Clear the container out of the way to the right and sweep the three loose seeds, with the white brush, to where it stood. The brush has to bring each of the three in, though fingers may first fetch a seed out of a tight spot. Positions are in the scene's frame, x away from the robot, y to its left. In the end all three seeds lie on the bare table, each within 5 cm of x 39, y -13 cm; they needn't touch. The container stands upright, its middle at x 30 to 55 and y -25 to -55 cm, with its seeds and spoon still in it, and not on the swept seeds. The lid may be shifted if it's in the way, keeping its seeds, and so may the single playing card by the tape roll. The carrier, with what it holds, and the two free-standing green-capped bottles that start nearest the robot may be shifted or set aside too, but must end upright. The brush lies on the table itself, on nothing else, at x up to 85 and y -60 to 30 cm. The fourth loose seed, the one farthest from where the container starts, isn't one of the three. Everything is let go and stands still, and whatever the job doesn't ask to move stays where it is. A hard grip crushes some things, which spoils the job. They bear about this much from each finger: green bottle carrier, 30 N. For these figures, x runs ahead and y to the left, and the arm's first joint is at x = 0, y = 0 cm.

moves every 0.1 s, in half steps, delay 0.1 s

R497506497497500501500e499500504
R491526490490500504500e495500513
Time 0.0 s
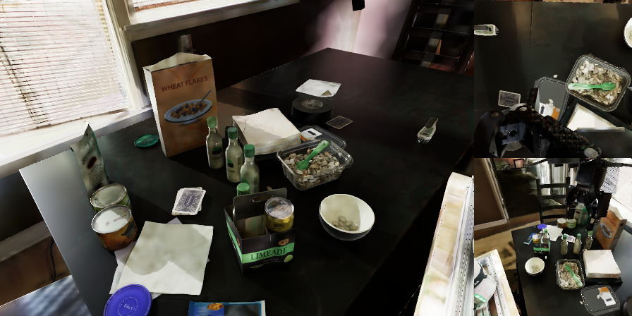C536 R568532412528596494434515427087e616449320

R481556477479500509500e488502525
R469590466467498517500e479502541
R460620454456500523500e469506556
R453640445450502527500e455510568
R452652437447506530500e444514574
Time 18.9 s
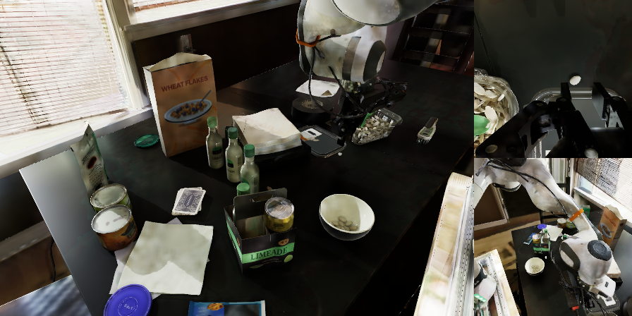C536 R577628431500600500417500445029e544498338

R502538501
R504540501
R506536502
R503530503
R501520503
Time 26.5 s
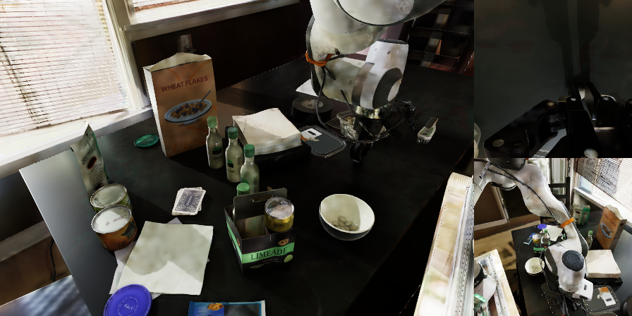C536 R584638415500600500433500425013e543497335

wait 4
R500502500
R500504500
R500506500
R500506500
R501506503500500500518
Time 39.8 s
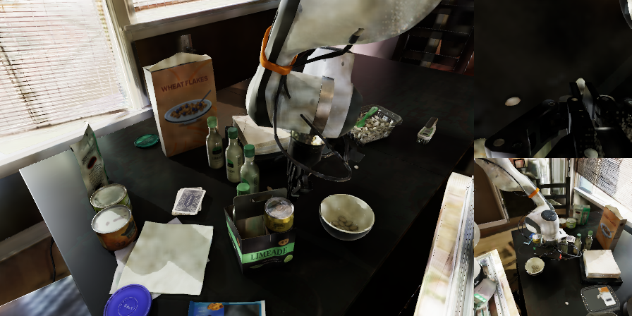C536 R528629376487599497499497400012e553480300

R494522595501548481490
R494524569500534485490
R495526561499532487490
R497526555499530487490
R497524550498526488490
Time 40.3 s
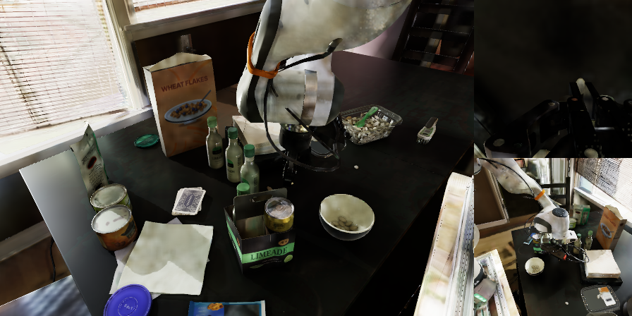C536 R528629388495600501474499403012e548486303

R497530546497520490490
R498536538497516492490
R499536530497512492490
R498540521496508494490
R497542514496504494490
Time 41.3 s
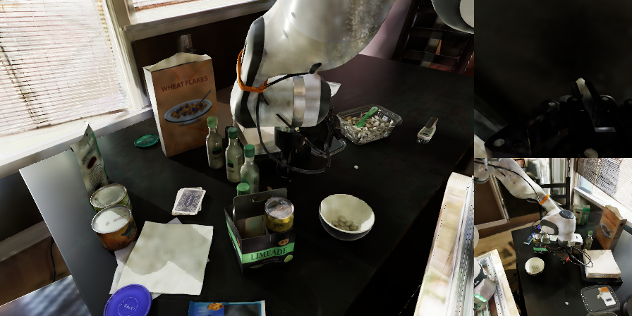C536 R528633395500600502464502407012e544493305

R494530504
R494528504
R494528504
R495528502
R496526505
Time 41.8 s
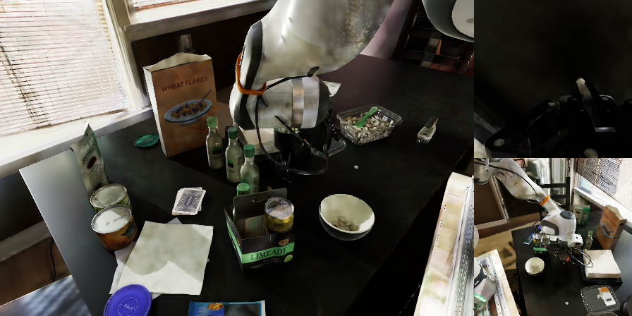C536 R528635395501600501464501407012e543494306

R496520505
R497510503
R497504501
R496498499
R499496497
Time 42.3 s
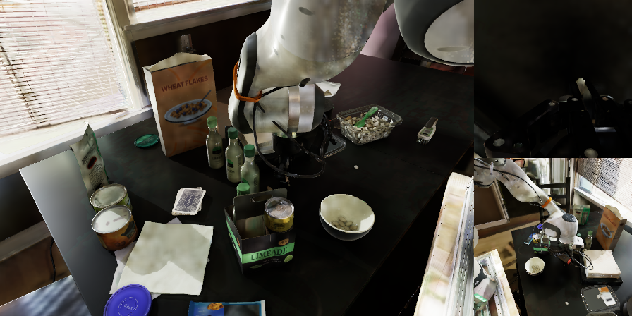C536 R528638396501600500463500407012e541497307

R500494496
R501494496
R501494496
R501494496
R501494496
R501494496
R501494496
R501494496
R501494496
R503494497
R503496499
hold
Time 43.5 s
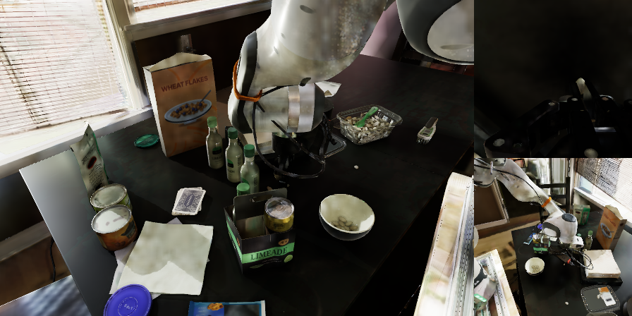C536 R527637395500600499464500407012e541497307

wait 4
R499504502
R499506502
R499508502
R499510502
R499510502500500500518
R501510503500500500518
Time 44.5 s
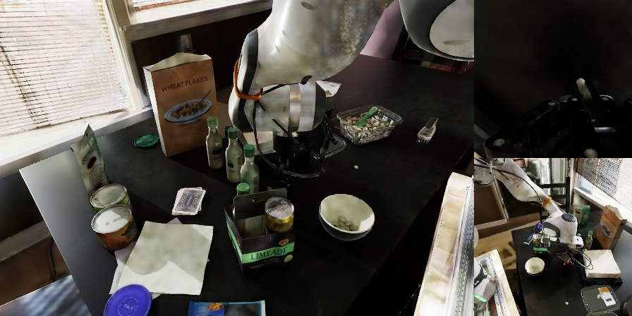C536 R527637395500600499464499407012e542496307

R501510503500500500518
R501510503500500500510
R501510503
R501510503
R501510503
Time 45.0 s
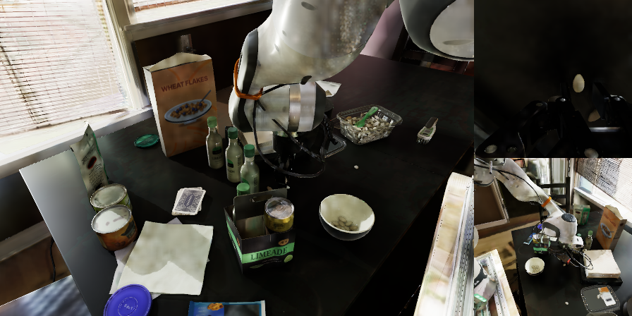C536 R527637395500600499464499407030e542497307

R502508505
R500506504
R500504506
R496502505
R494474504
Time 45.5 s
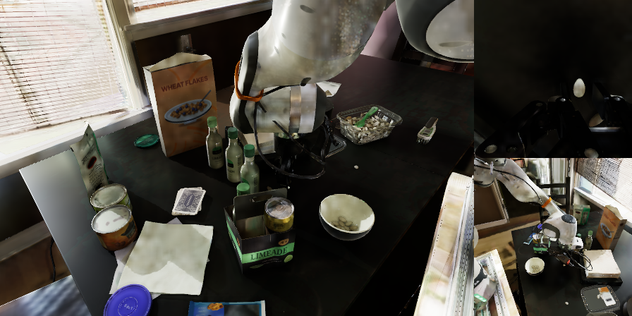C536 R528638395500600499463499407030e542496307

R494444504
R499412504501514498500
R501388496500526500500
R529394492496542500500
R555410492493550501500
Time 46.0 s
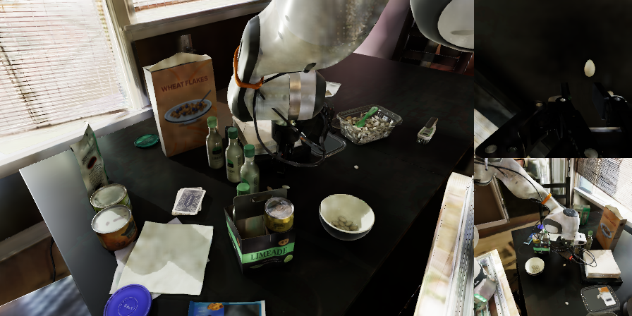C536 R527627400500600504456503410030e543493305

R582440499489548500500
R597460507489544500500
R600472510489542500500
R596478513489542500505
R591482515489542500505
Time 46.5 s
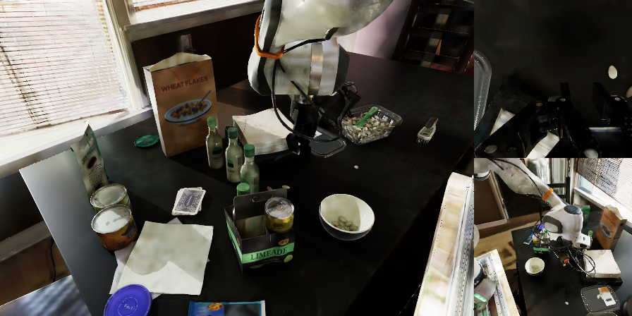C536 R543620407501600504434504425031e546488307

R581482513490540503500
R578482516490542503500
R579482517492542503500
R573484517491542505500
R577486518491542505500
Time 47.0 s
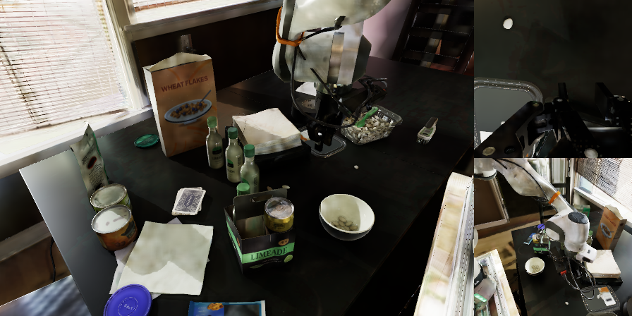C536 R559618414502600503419503442035e546487315

R576486520491542505500
R573486521494542504500
R575486522494542504505
R576486524494544504505
R573488523494542504500
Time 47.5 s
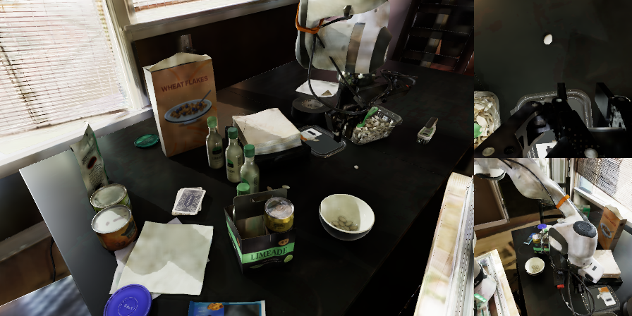C536 R574617421501600502408502462040e547487324

R574488525495542502500
R574490530495542502500
R569490532495540502500
R570490535495542502500
R573488538495542502500
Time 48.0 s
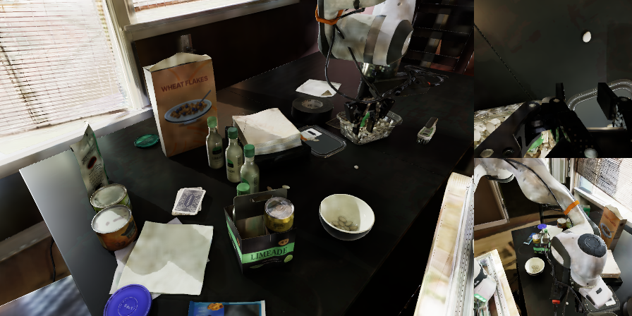C536 R590616428501600502401501484040e548488335

R569488537495542502500
R571488537495542502505
R571488537495542502505
R567488536496540500500
R571488537496540500500
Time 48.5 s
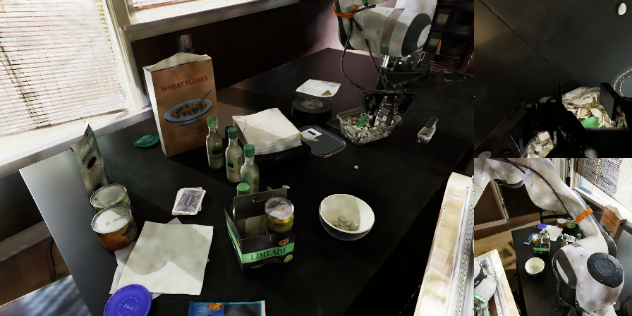C536 R605615436500600502400500508045e551491346

R572488540496542500500
R569488537495540502500
R571488537495540502500
R572486540495542502500
R569486538493540501500
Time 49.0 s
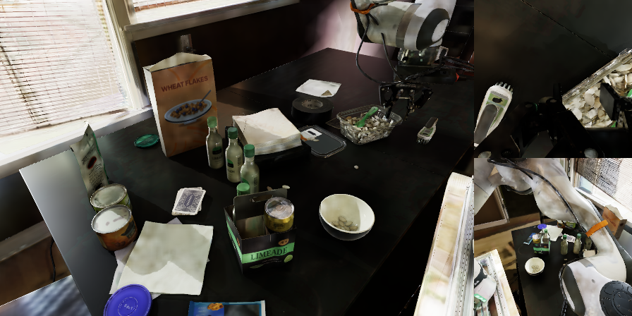C536 R621614444500600503405499530045e555495358

R570486539493540501505
R575486539493540501505
R576486537493540501500
R580486532491540501500
R578486527491540501500
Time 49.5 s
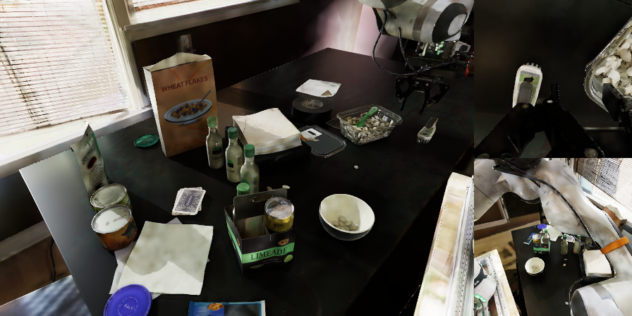C536 R636613452499600504414497552050e562499369

R570486520492536499500
R551488512492528499500
R539488500492520499500
R528488494491512501500
R523488490491508501500
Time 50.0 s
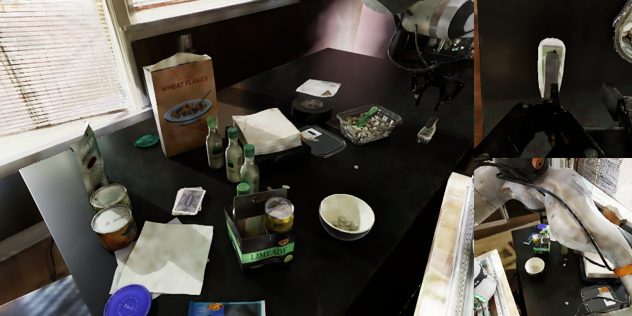C536 R648613455500600504423497564050e568502376

R522488489491508501500
R519488490491506501500
R515486489491504501500
R515486489491504501500
R513486488491502501500
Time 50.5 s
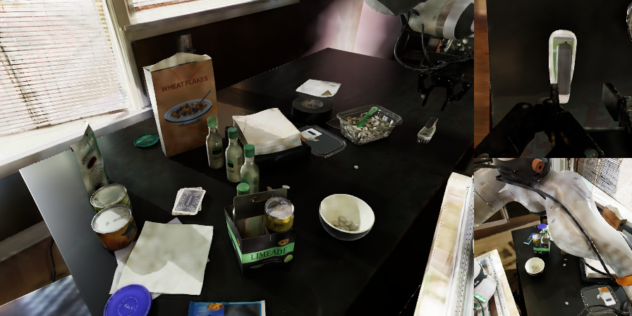C536 R653613455500600504425498566050e570502378

R513486488491502501500
R508486490491502501500
R502486490491500501500
R497486490491500501500
R496486490493500501500
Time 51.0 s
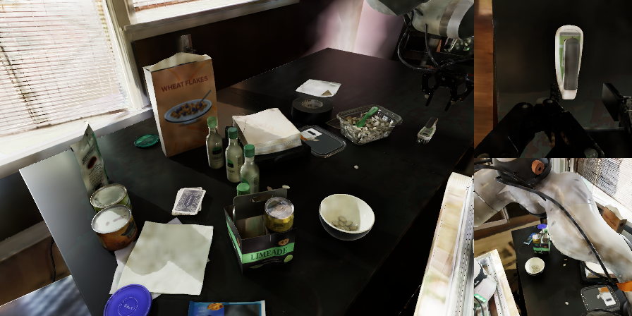C536 R655613454500600503425498566050e571503379

R496486490493500501500
R496486490493500501500
R497488492493500501500
R495490496
R496496499
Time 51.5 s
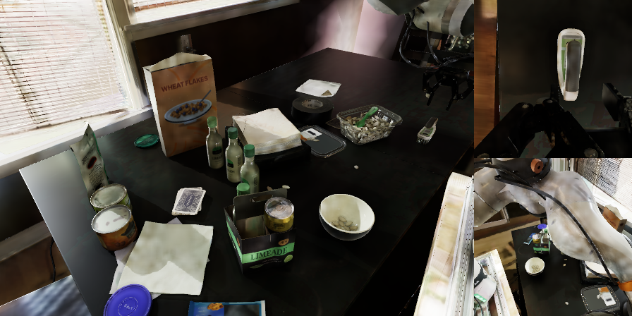C536 R655611453499600500424499565050e571502379

hold
hold
hold
hold
hold
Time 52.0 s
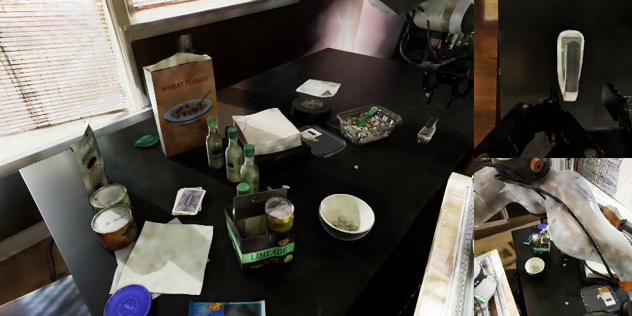C536 R654611453499600500425500566050e571503379

R499522497501502498500
R500542494501504498500
R500562494501506498500
R504572495503506499500
R508560501504506500500
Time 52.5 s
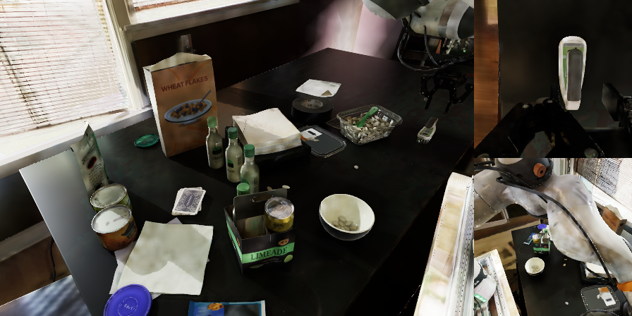C536 R653617451499600497426501567050e571505379

R512552507507504499500
R512544513507504499500
R508538516508502501500
R508534516508502501500
R508530516508502501500
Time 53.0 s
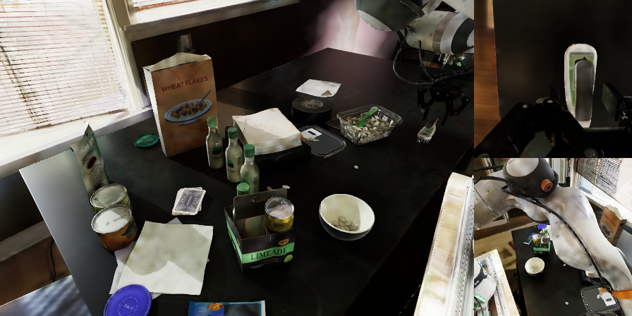C536 R654624450500600496427502569050e571509381

R508528516509500499500
R508528516509500499500
R507528516509500499500
R507526516508500501500
R508520516508500501500
